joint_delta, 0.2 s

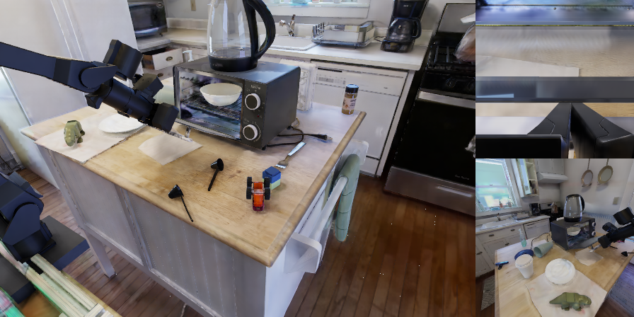R joints -5 77 48 -14 1 0, 376 -36 116, 72 -8 -69, -10 -100 1, 0. Camera -83 -542 419, 71 44 -55, 51 -86 -2

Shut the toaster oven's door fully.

R499522559447499500500
